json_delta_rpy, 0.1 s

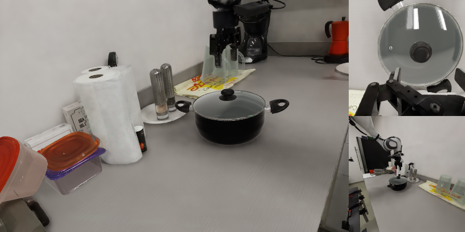R 600 -66 242, -1 0 -100, 6 100 0, 84. Camera 248 590 436, 61 -66 -44, -77 -63 -13

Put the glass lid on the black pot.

{"arm": {"position": {"x": 0.0, "y": 0.1, "z": 0.8}}}
